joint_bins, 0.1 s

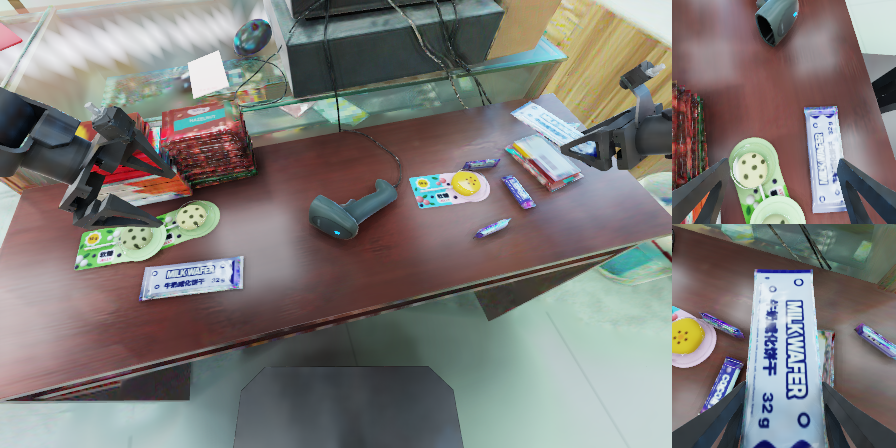R joints -27 58 26 -77 -59 31 42, 608 -400 100, 59 38 -71, 56 -83 2, 55. L joints 47 -67 -55 93 64 -64 -41, 466 277 141, 4 -61 -79, -100 -7 0, 82. Torso joints 100. Base. Camera 218 28 483, 51 0 -86, 0 -100 0

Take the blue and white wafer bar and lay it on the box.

130 125 128 133 130 125 125 132 119 124 138 115 107 113 151 216 128 128 128 128
